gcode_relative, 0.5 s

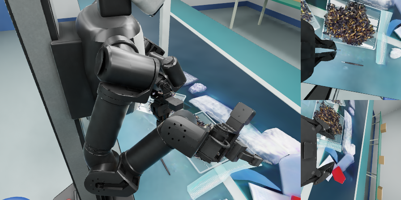R 372 -335 225, 77 21 -60, 27 -96 1, 92. L 203 -40 59, 6 -24 -97, -96 -28 1, 6. Camera -92 -696 812, 25 75 -61, 95 -32 0

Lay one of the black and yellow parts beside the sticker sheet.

T2 G91 G1 X4.5 Y-40.6 Z-34.9 A0.3 B0.2 C0.3 S0.0
